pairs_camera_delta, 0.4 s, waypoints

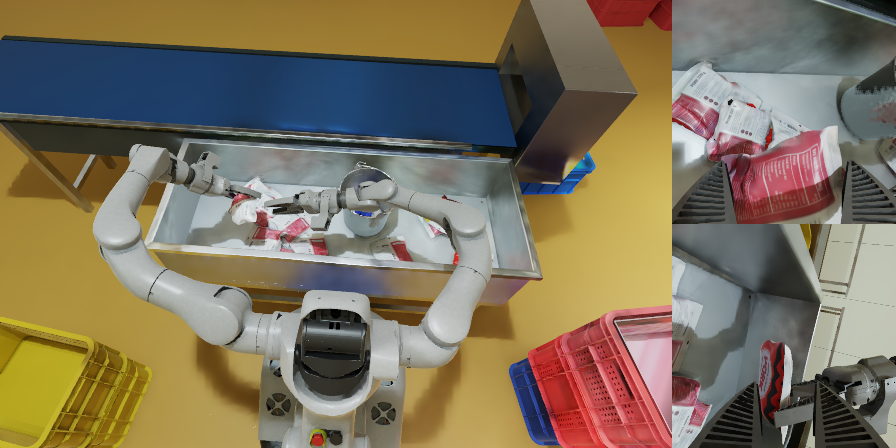R -216 -55 1225, -96 8 28, -29 -33 -90, 54. L -324 -101 1300, 52 19 83, 85 0 -53, 113. Camera 1285, 1 -53 -85

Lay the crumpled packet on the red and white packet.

R: position x=-8 y=+3 z=+1 rotation rx=-0.2 ry=-1.5 rz=+0.3 grip=+1 | L: position x=+2 y=-4 z=-7 rotation rx=+0.4 ry=+0.8 rz=-0.5 grip=-28
